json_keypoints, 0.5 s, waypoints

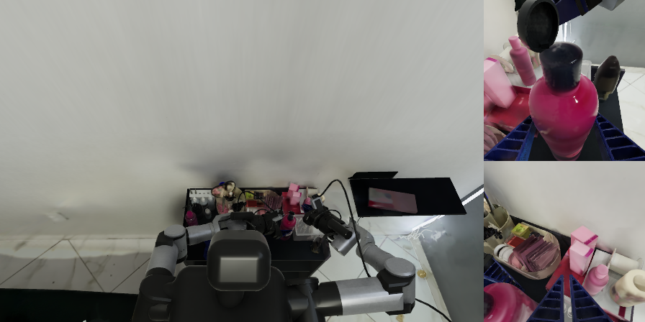R 438 -327 218, 76 42 -50, 48 -88 0, 10. L 376 -259 152, 20 -90 -38, -98 -21 0, 67. Camera -113 -26 1412, 56 -1 -83, 0 -100 1
{"right": {"points": [347.7, -377.2, 278.1, 431.3, -314.1, 217.7, 445.5, -340.0, 217.6]}, "left": {"points": [352.4, -150.3, 197.4, 333.8, -268.1, 152.0, 418.4, -249.6, 152.0]}}

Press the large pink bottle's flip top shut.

{"right": {"points": [370.3, -374.9, 317.6, 440.5, -301.7, 252.6, 453.6, -316.8, 252.8]}, "left": {"points": [352.7, -150.2, 197.3, 337.6, -267.2, 152.0, 415.0, -250.4, 152.0]}}
